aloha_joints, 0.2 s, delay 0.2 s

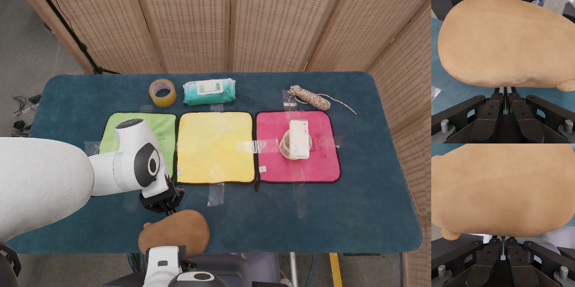R joints -28 -8 96 -165 -29 172 44, 155 87 60, 24 4 -97, 13 -99 0, 1. L joints -5 13 -6 -146 -23 126 117, 291 126 46, -54 -24 -81, -44 90 3, 1. Camera 221 -30 829, 37 4 -93, 7 -100 -1
[-0.092, 0.228, -0.103, -2.556, -0.405, 2.204, 2.039, 0.02, -0.496, -0.146, 1.673, -2.875, -0.513, 2.999, 0.776, 0.01]

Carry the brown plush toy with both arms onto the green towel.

[-0.096, 0.124, -0.124, -2.650, -0.456, 2.205, 2.058, 0.01, -0.178, -0.128, 1.318, -2.861, -0.538, 2.928, 0.721, 0.00]
